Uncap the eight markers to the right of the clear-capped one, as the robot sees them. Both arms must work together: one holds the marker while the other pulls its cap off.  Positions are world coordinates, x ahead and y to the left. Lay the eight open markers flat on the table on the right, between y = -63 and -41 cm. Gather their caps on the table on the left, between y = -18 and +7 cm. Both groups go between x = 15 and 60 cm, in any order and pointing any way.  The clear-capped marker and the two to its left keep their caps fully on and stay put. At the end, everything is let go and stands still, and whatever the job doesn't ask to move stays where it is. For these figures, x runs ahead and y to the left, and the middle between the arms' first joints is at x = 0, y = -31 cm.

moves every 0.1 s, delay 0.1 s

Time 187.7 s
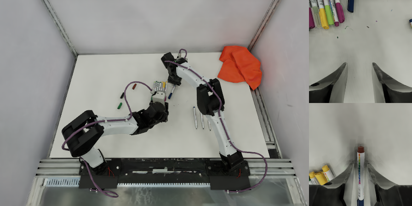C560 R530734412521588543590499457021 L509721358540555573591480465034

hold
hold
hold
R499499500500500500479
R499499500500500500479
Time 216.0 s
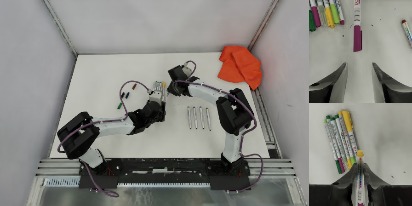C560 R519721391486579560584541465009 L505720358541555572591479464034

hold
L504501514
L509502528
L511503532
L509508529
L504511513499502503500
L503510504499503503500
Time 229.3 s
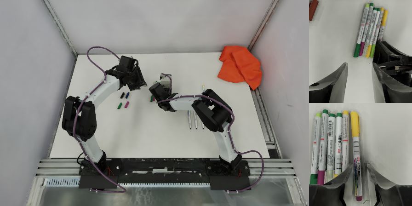C560 R513733394510556582599501487021 L481707391532579553589457511034

R504500493
R504500492
R504500493
R504500493
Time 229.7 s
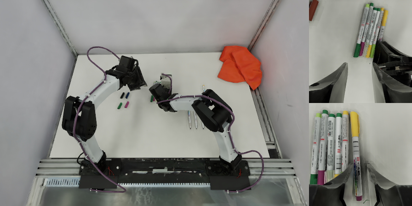C560 R513733394510555583599501487021 L481707391532579553589457511034

R503500495
R503500496
R502500498
hold
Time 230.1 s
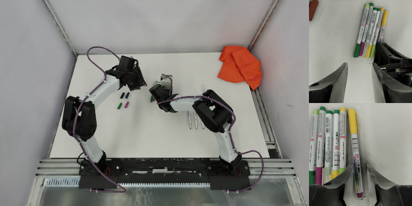C560 R514733393511556582599501486021 L481707391532579553589457511034

hold
hold
hold
R500487500
R500475500
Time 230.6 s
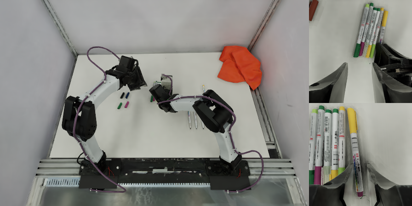C560 R514733392511556582599500486021 L481707391532579553589457511034

R499467501
R495459505503500502500
R491462509505500504500
R488468512506500505500
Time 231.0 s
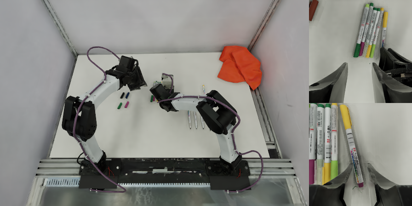C560 R517730389514560579599495487021 L481707391532579553589457511034

R488476512506500505500
R488480512505500505500
R487479512506500505500
R487479513506500506500
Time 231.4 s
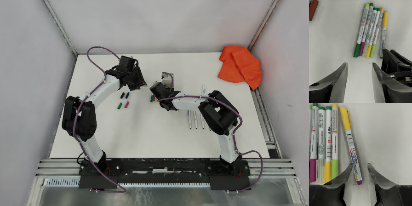C560 R517728389514560579599494487021 L481707391532579553589457511034

R488481512506500505500
R492487508505500504500
R495491506503500503500
R497494503
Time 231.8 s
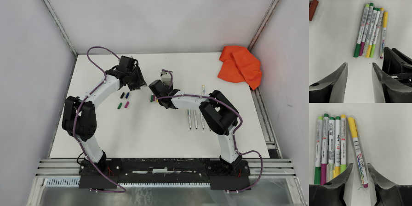C560 R515724392512557581599498487021 L481707391532579553589457511034

R498496502
R499497502
R500498501
hold
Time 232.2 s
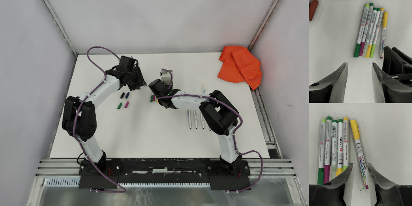C560 R514723392511557582599500487021 L481707391532579553589457511034

hold
hold
hold
hold
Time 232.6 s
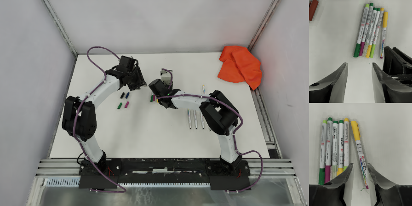C560 R514723393511556582599500487021 L481707391532579553589457511034

R503501494500495500500 L500498499
R504502489500491500500 L500496498
R506504486500488500500 L500495497
R505512486498488499500 L500496497
R502519491497488499500 L500497497
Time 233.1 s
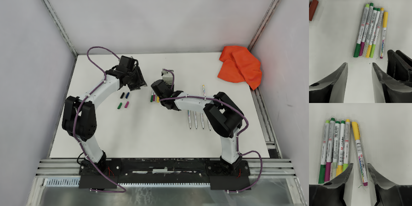C560 R515720391506554584600501492021 L481707391532579553589457511034

R501525493496489498500 L500498496
R502527492496489498500 L500499496
R503526492496489498500 L500499496
R504524493496491499500 L500500496
